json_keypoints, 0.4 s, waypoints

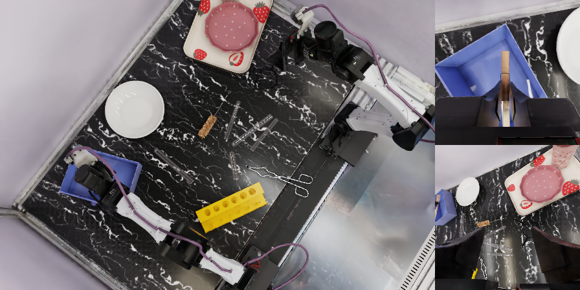R 315 -300 291, 88 8 -47, -11 -93 -36, 86. L 594 303 97, 72 -15 -67, -18 -98 2, 13. Camera 162 221 1494, 11 -15 -98, -82 -58 0
{"right": {"points": [209.8, -309.9, 346.7, 321.2, -251.1, 310.0, 309.7, -349.6, 271.4]}, "left": {"points": [507.2, 320.0, 178.3, 591.1, 286.5, 97.7, 597.1, 318.7, 97.1]}}

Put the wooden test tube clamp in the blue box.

{"right": {"points": [209.8, -309.9, 346.8, 321.3, -251.1, 310.1, 309.8, -349.6, 271.6]}, "left": {"points": [506.1, 319.5, 120.7, 591.5, 291.5, 40.5, 595.4, 311.1, 40.4]}}
